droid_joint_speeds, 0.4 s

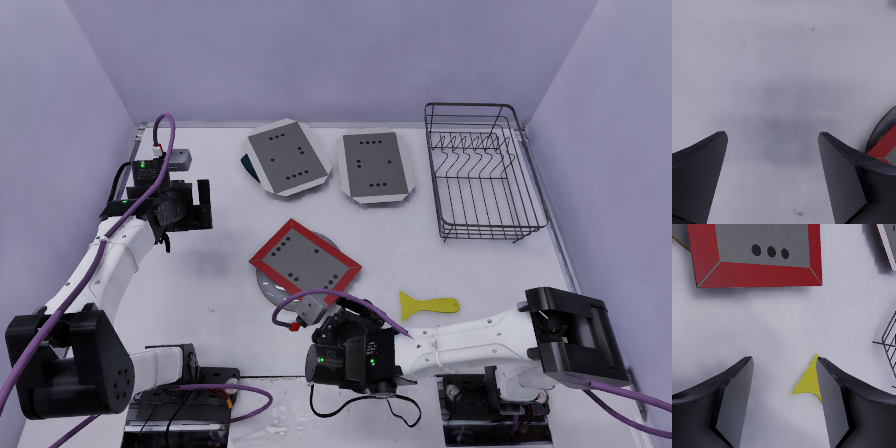R joints 89 91 50 -30 53 15, 132 -27 89, 80 19 -57, 58 -51 64, 50. L joints 5 72 51 -28 0 0, 318 339 132, 64 6 -77, 9 -100 0, 74. Camera -129 14 855, 52 1 -85, 3 -100 1

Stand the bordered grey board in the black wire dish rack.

[0.15, 0.24, 0.00, 0.57, 0.22, -0.88, 0.44, 0.00, 0.00, 0.00, 0.00, 0.00, 0.00, 0.15]
